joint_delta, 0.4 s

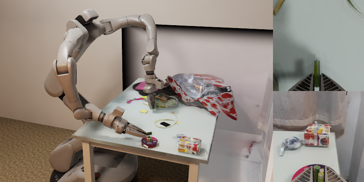R joints 21 -71 -153 -100 67 61 -39, 522 -361 60, 95 9 -31, 9 -100 0, 15. L joints -56 26 135 -104 -159 23 43, 437 71 38, 8 -3 -100, -27 -96 0, 8. Camera 975 -1732 845, -32 88 -34, 94 34 0

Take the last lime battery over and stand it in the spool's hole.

R607424453433553454694499 L455601507319716352435496
